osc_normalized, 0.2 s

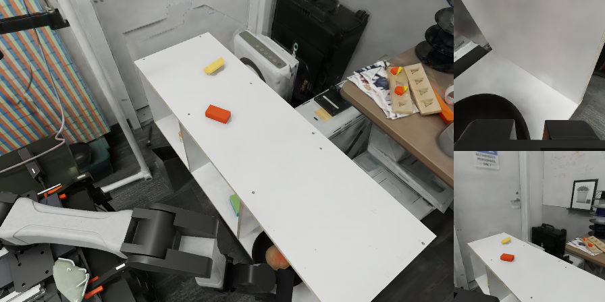R 435 -332 55, 68 -48 -55, -68 -70 -22, 4. Camera 247 -348 897, 30 47 -83, 85 -53 0

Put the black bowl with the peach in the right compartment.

[-0.002, 0.003, 0.000, 0.000, 0.000, 0.000, 1.00]
